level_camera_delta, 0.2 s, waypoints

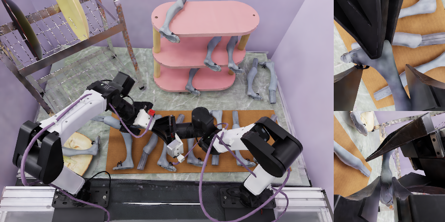R -36 787 404, -99 9 -8, -11 -95 30, 18. L -72 810 426, 64 76 -10, -40 22 -89, 72. Camera 944, 2 86 52, 100 -3 0

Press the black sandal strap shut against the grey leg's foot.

R500500501500500500482 L492505489493500504501
